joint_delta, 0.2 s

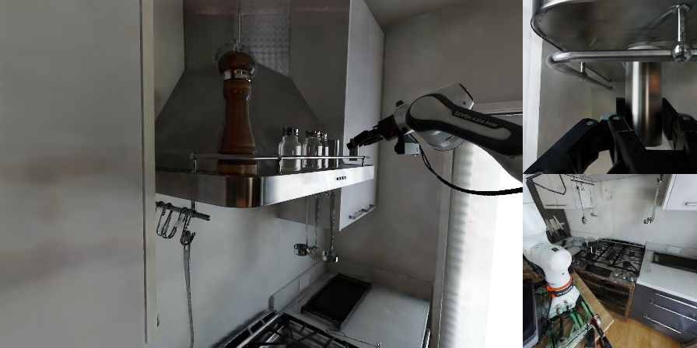R joints 21 -5 -28 -72 25 130 -28, 660 -25 871, 88 24 -40, -26 96 -1, 32. Camera -2 690 837, 88 -46 -8, -46 -89 2

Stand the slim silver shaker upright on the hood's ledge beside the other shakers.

R506474510457486521496468
